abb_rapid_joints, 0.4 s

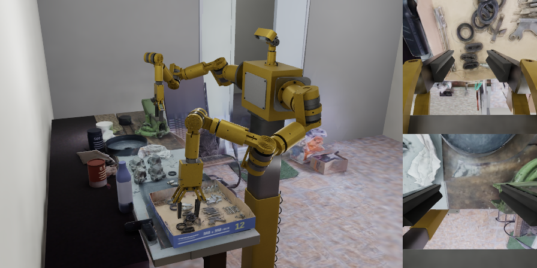R joints -34 37 75 -96 67 134 34, 440 -460 166, 4 3 -100, 0 -100 -3, 91. L joints 12 51 -31 -62 -67 103 61, 565 499 86, 7 -1 -100, -99 8 -7, 57. Camera 936 1678 869, -32 -88 -34, -94 34 0
T_ROB_R: MoveAbsJ [-33.9,36.6,75.4,-96.3,66.9,134.4,34.4], vmax, fine, tool0;
T_ROB_R: g_MoveTo 91.0;
T_ROB_L: MoveAbsJ [11.9,51.3,-30.6,-62.5,-67.3,103.1,61.5], vmax, fine, tool0;
T_ROB_L: g_MoveTo 56.7;

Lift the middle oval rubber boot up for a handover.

T_ROB_R: MoveAbsJ [-33.5,36.7,75.3,-95.9,66.8,134.5,34.3], vmax, fine, tool0;
T_ROB_L: MoveAbsJ [12.9,49.9,-30.2,-60.4,-66.9,100.4,64.6], vmax, fine, tool0;
T_ROB_L: g_MoveTo 58.3;
